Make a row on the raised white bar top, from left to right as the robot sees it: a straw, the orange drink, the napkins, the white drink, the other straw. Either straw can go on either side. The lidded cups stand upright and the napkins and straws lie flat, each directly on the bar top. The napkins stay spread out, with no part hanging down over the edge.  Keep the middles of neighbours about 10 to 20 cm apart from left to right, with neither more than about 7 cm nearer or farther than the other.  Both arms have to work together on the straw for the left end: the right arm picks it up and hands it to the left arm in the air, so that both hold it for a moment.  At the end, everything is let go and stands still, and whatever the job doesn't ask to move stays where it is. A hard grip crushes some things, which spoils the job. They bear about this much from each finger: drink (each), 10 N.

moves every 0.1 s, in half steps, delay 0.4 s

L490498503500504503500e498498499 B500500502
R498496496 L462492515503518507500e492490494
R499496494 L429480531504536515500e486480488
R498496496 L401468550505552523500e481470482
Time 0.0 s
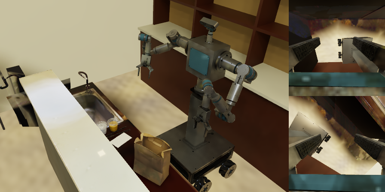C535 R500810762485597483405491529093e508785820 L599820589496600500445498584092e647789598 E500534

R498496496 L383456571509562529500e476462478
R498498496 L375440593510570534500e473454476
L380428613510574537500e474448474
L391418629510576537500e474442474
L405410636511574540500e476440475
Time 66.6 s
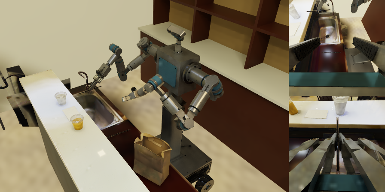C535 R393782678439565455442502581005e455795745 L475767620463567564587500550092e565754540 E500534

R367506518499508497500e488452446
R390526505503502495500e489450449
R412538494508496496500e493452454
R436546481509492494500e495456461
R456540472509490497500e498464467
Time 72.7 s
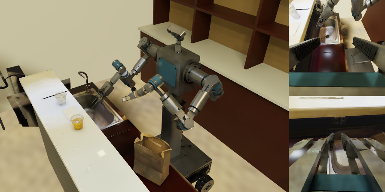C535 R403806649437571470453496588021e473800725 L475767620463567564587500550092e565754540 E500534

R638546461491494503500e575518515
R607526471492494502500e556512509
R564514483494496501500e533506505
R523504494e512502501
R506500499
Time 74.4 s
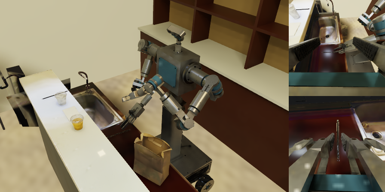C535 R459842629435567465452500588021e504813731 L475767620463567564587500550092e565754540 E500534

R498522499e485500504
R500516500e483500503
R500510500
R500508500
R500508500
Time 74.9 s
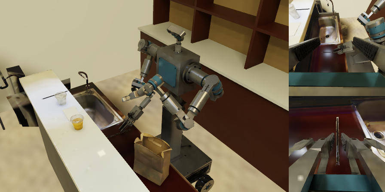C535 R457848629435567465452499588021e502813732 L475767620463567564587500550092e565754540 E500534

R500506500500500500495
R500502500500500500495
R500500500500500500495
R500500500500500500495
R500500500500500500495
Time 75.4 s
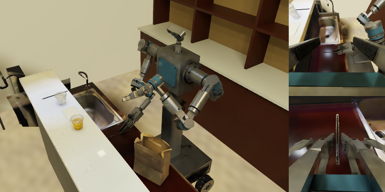C535 R457850629435567465452499588020e500813733 L475767620463567564587500550092e565754540 E500534

R500500500500500500495e488498497
R500500500500500500495e488498497
R499498497500500500495
R500500500500500500495
R500500500500500500495
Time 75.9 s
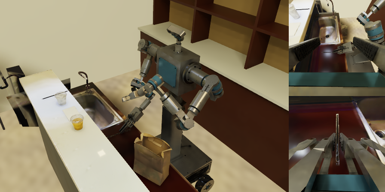C535 R457851629435567465452499588012e500813733 L475767620463567564587500550092e565754540 E500534

hold
hold
R500496500500500500509
R500492500
R500484500
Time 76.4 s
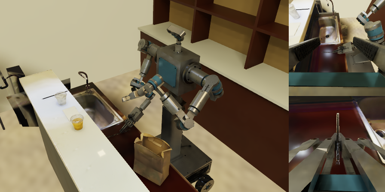C535 R457851629435567465452499588004e499813732 L475767620463567564587500550092e565754540 E500534

R500476500
R501474498500496500500
R500476500500494500500
R498476499500494500500
R498476499500492500500
R500476500500492500500e472496503
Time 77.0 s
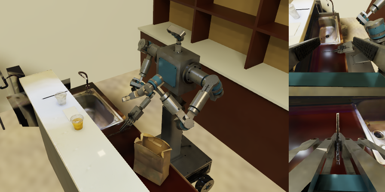C535 R457847629435567464451499587005e499812732 L475767620463567564587500550092e565754540 E500534

R500476500500494500500e471494500
R498484499
hold
hold
hold
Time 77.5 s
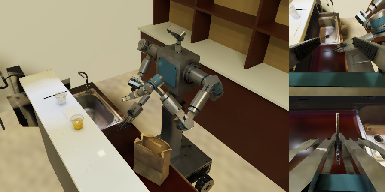C535 R457841629438567460445499584005e495812732 L475767620463567564587500550092e565754540 E500534

R497502501501498498500e497500501
R493504503505496496500e491498499
R488506504511496495500e486494493
R482506505514494493500e480490487
R479504505514488490500e473486486
R482498505516484487500e467484485
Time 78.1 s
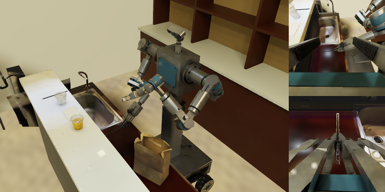C535 R457840629439568460444498583005e492811732 L475767620463567564587500550092e565754540 E500534

R483492503518482484500e464478478
R487482498517476482500e461474476
R493470496513470480500e457470478
R500456493509466480500e455468477
R510442490506460480500e454464476
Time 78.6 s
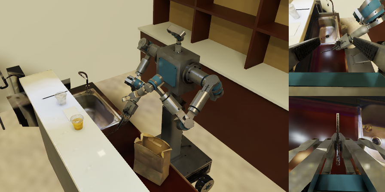C535 R453840630450579464434492575005e486808728 L475767620463567564587500550092e565754540 E500534

R515426488501456481500e454460476
R519410486495452482500e454458479
R523398487488450485500e456456480
R527386492483448489500e459456482
R528378497480446491500e461454483
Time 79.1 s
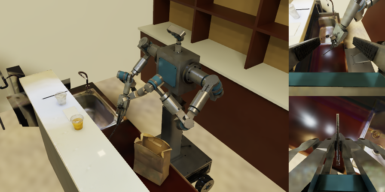C535 R453829628478589461412499547005e474799721 L475767620463567564587500550092e565754540 E500534

R528374505476448496500e464454485
R528378512474450499500e467456488
R526384515473454501500e471460490
R524394519474458502500e474462492
R520406521476464503500e478466493
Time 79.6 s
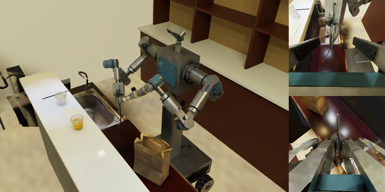C535 R460800626512584447401512497005e463787716 L475767620463567564587500550092e565754540 E500534

R515424520479472503500e483476496
R512448515483480503500e489484498
R508470510491488503500e494490498
R502490504e497496498
hold
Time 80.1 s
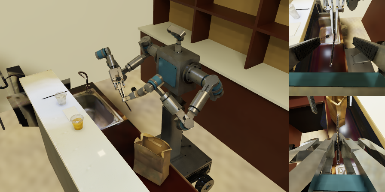C535 R467772631534571438410504456005e456777714 L475767620463567564587500550092e565754540 E500534

hold
hold
hold
L498500499499500502460
L500502500500500500460
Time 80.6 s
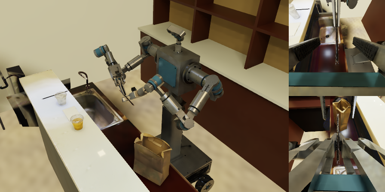C535 R468766633537567436414500450005e455775713 L475767620463567564587500550092e565754540 E500534

L500502500500500500460
L500500500500500500460
L501500498500500500460
L500500500500500500470
L500500500500500500489
hold
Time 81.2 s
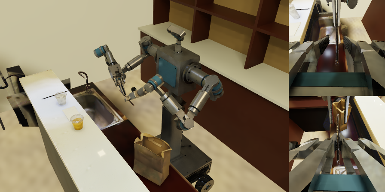C535 R468766633537567436414500450005e455775713 L475767620463567564587500550045e565754540 E500534

hold
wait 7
R500498500500500500514
R500500500500500500512
R498494506500502500529
R495488511500504500523
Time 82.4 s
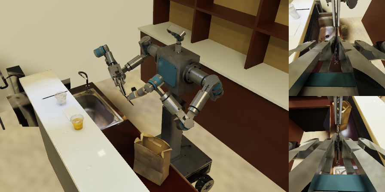C535 R468766633537567436414500450005e455775713 L475767620463567564587501550004e565754540 E500534

R491484513500504500518
R489482517500504500507
R489480517500504500508e497488493
R489480517500504500506e497488493
R490480515500504500507
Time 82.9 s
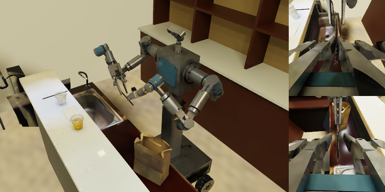C535 R467765634536567436413500451037e454774713 L475767620463567564587501550004e565754540 E500534

R490482515500504500505
R493490510
R498498503
hold
hold
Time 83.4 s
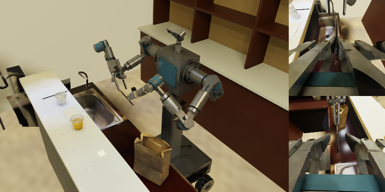C535 R464759639534568435411501454047e453771713 L475767620463567564587501550005e565754540 E500534

L493504493498496499497e500500500
L474512470495482497497e500502500
L453520441495466494497e502506501
L438524414493454493497e502510501
L431520392493444496497e503510502
L429512377494438498497e504512501
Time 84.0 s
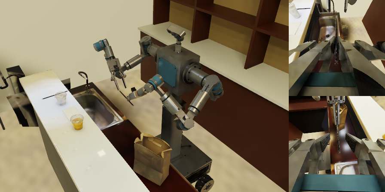C535 R464759639534568434411501455048e452770713 L475767619462567564586500551005e565754540 E500534

L430502368496434502497e501510503
L441490370498436506497e503510502
L453482376499442509497e502510501
L465478394500452510497e501508503
L477480419502464508497e501506503
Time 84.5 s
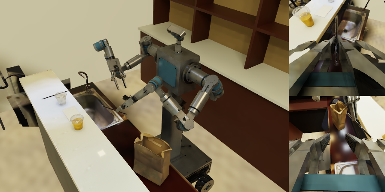C535 R464759639534568434411501455048e452770713 L456772590439572533548499588005e566757541 E500534

L488486453501478506497e500502500
L495494482499492502497e500502500
hold
hold
hold
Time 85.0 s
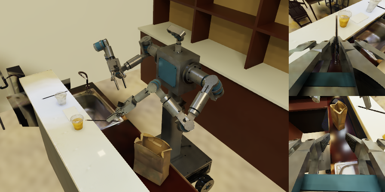C535 R464759639534568434411501455048e452770713 L446767563426567503504500600005e566759541 E500534

hold
L492504494502496501497e494504505
L465518481506484499497e475506522
L436538469508468496497e451504544
L418550464508458496497e433504563
L414554470504454498497e425502577
L421552480499454497497e426498587
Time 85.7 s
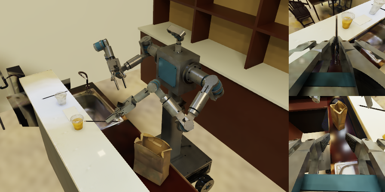C535 R464759639534568434411501455048e452770713 L444768560426567499498499600005e564759543 E500534

L432540492494460498497e431492591
L446528497490466500497e443490582
L461514507489476502497e458490568
L478504507492486502497e477494540
L490498508e491498516
